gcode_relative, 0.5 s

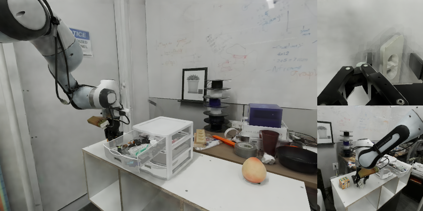R 660 275 15, 0 0 -100, 6 100 0, 60. Camera 222 -392 366, 76 63 -18, 63 -78 -3

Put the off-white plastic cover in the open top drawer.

G91 G1 X-0.1 Y-0.3 Z-0.4 A0.0 B0.0 C0.0 S60.1
